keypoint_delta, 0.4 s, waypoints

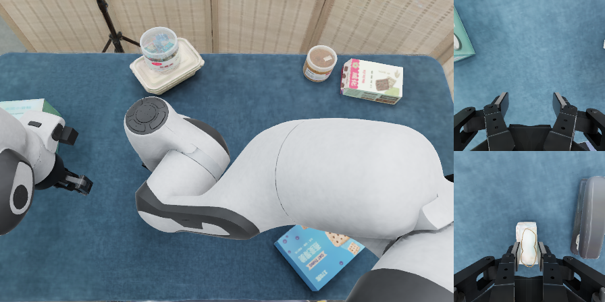R -121 771 227, 0 100 -1, 97 0 -24, 24. L -329 675 178, 0 100 0, 97 0 -24, 58. Camera 827, 1 93 36, 100 -1 0

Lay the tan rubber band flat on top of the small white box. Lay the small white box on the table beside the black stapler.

R497501502 L500500500496500501504500499
